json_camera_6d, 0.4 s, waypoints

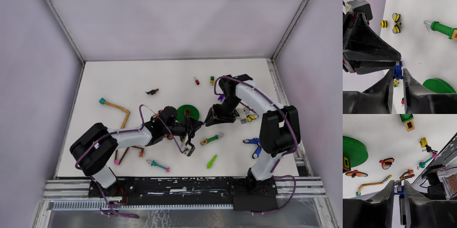R 167 41 932, -30 67 68, 8 72 -68, 15. L 125 51 914, 94 13 31, -32 68 67, 12. Camera 968, -3 -48 -88
{"right": {"position": [0.167, 0.041, 0.932], "rotation": [0.950, 0.154, 0.272, 0.079, 0.725, -0.684], "gripper": 0.015}, "left": {"position": [0.125, 0.051, 0.914], "rotation": [0.124, 0.725, -0.677, -0.318, 0.676, 0.665], "gripper": 0.012}}

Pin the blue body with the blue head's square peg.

{"right": {"position": [0.217, 0.036, 0.915], "rotation": [0.970, 0.068, 0.233, 0.104, 0.753, -0.649], "gripper": 0.036}, "left": {"position": [0.129, 0.052, 0.915], "rotation": [0.125, 0.714, -0.689, -0.309, 0.688, 0.657], "gripper": 0.000}}
